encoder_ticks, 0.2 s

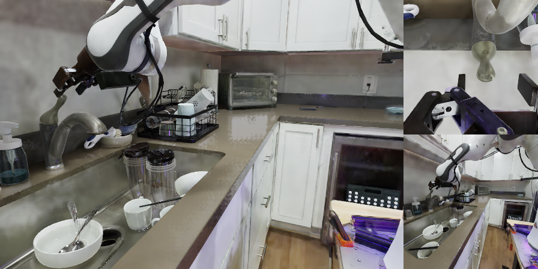R joints 1 30 -3 -97 10 179 -8, 849 -38 236, 78 -3 -63, 3 100 -1, 67. Camera 233 519 302, 35 -90 -24, -93 -36 1
2060,2391,2014,942,2164,4086,1953,67

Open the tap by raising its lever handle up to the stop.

2082,2460,1981,1030,2165,4059,1982,54
